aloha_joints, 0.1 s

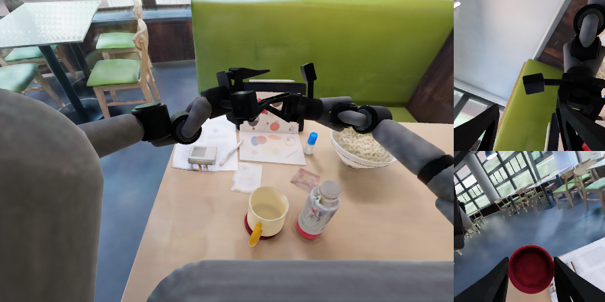R joints -23 39 -23 -95 59 21 -62, 560 -41 232, 11 99 6, 90 -8 -44, 41. L joints -38 57 -51 -120 -12 -22 4, 489 -21 321, 40 -91 7, -35 -23 -91, 59. Torso joints 579. Base. Camera 64 60 565, 70 0 -72, 0 -100 0
[-0.659, 0.996, -0.895, -2.093, -0.201, -0.387, 0.072, 0.65, -0.404, 0.682, -0.400, -1.655, 1.037, 0.362, -1.087, 0.45, 0.579, 0.000, 0.000, 0.000]

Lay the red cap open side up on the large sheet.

[-0.629, 1.005, -0.862, -2.115, -0.201, -0.387, 0.054, 0.66, -0.471, 0.606, -0.481, -1.610, 0.872, 0.391, -0.894, 0.00, 0.579, 0.000, 0.000, 0.000]
